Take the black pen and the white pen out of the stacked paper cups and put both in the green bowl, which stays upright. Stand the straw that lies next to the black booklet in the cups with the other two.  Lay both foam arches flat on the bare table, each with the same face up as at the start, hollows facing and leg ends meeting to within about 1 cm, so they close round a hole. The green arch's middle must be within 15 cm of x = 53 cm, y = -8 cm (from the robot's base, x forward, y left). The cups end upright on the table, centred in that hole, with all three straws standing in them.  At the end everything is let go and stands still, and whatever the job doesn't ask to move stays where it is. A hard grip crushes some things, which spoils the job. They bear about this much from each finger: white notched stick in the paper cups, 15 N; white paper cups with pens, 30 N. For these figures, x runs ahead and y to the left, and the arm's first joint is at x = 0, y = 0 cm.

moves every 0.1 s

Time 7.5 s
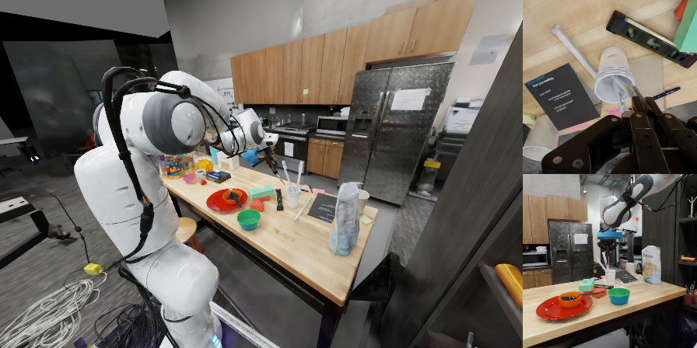C526 R511596449538591518459499591009e446511329

R424524439502500491491
R424529437504500489491
R426530436505500489491
R429529436506500488491
R431527436506500488491
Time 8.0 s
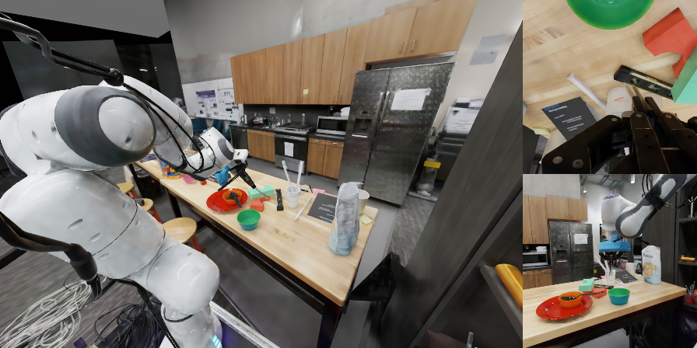C526 R483607432548585521459501591009e431510310

R437528439506500488491
R442530442506500487491
R462536455505500490491
R481542468504500492491
R497542481503500496491
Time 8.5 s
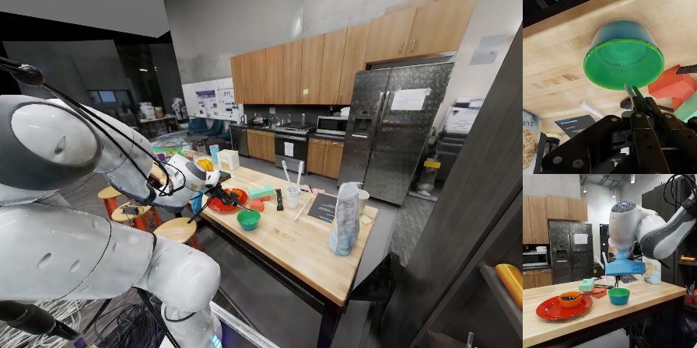C526 R463621417557578526458500591009e420515297

R505540490
R507532496
R506526499
R504517500
R503510500
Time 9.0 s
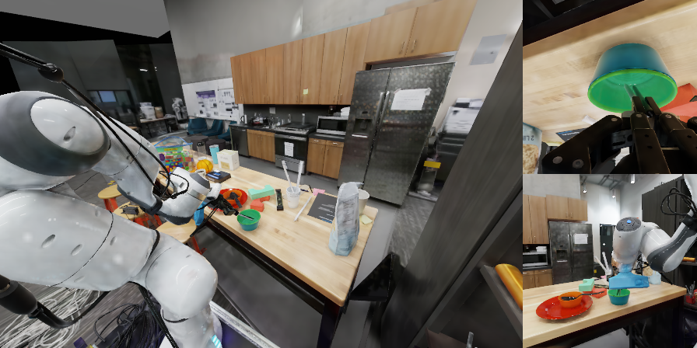C526 R464631415557577526459500591009e417514303

R503504500e501499506
R502501500e500499503
R502501500
hold
hold
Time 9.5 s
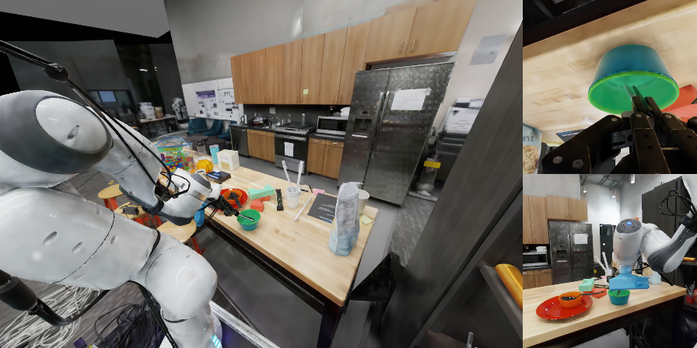C526 R464632415558577527459500591009e417514304

hold
hold
hold
hold
R500499500500500499531
R500499500500500499531
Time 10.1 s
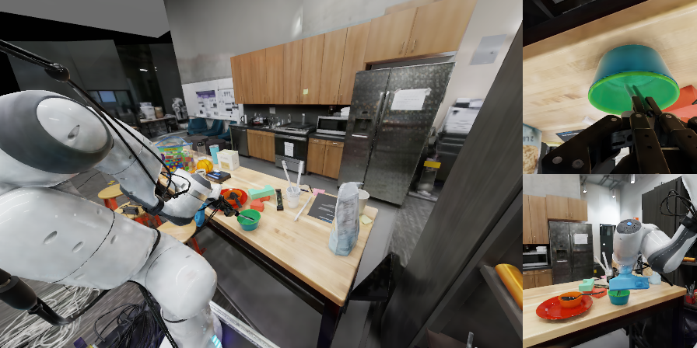C526 R464632415558577527458500591014e417514304

R500499500500500500530
R501499500500501500521
R501499500500501500513
R501499500500500500505
R500494500
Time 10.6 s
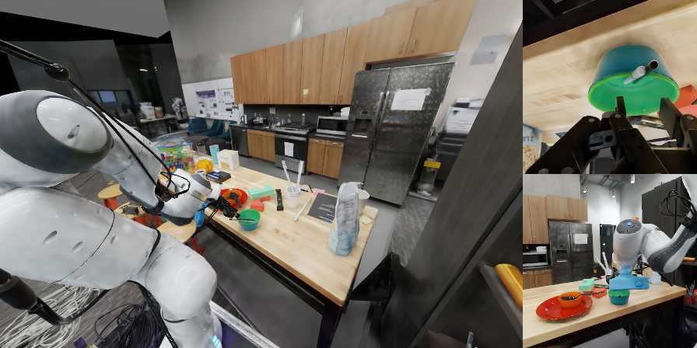C526 R464632415558577527459500591040e417514304

R499490499
R496475498
R493462496
R494451495
R496445494
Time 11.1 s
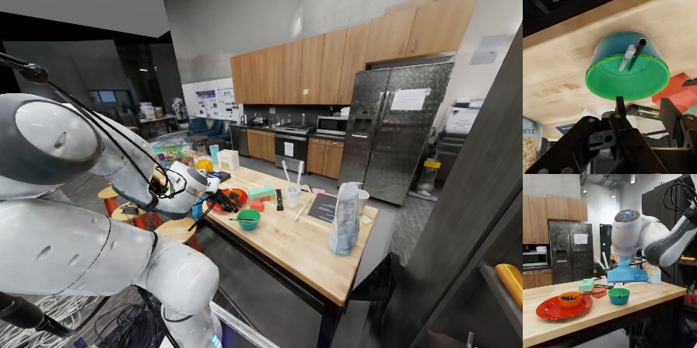C526 R463623416557577527459498591040e418515297

R499454493
R500466492
R500481492
R499492492497500500500
R499497492496500501500
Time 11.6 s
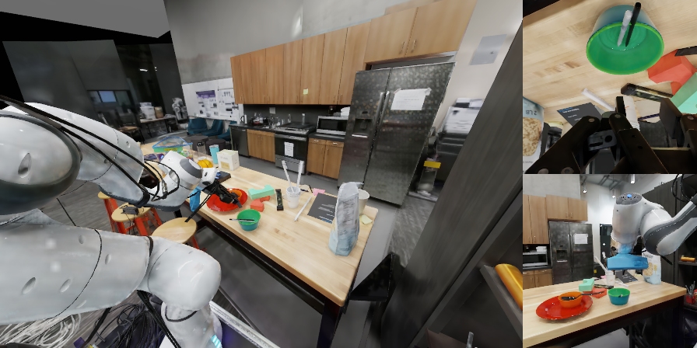C526 R463612416559576529459498591040e419518289

R498499493496500501500
R498499493497500501500
R497499494497500501500
R498498495
R498498497
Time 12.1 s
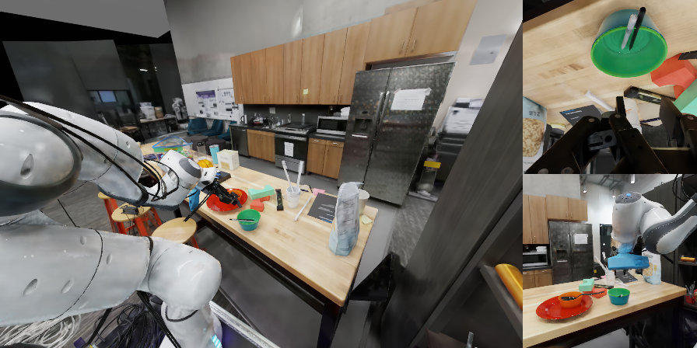C526 R463612414558577527459500591040e419518288

R500498498
hold
hold
hold
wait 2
R507503501499499501493
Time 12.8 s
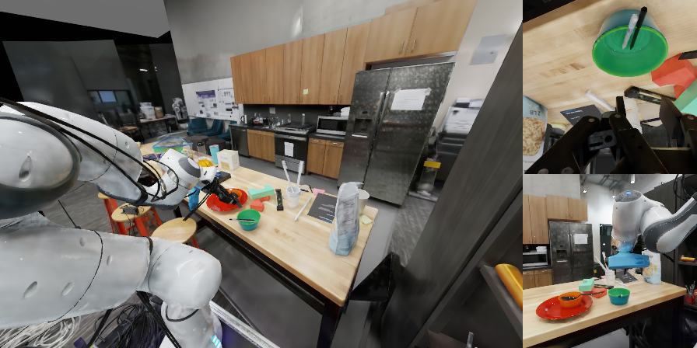C526 R463612414558577526459500591039e420518288

R513505503498498502493
R532511507496494504495
R549517512495491506500
R568524518493487509500
R580531521491485511500
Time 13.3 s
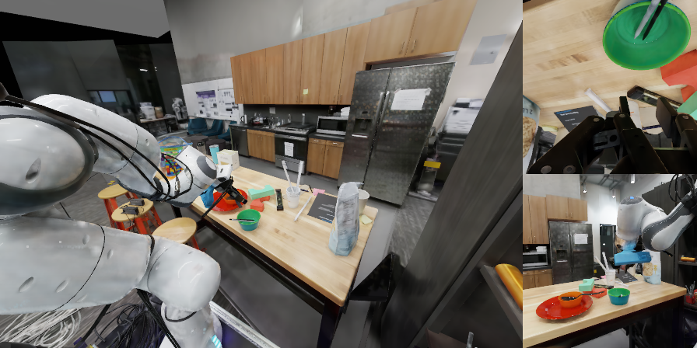C526 R477614415551582526451503587033e424515293

R586534524491484512500
R588534528491483512500
R589535531491482511500
R589535533491482511500
R585535534492482510500
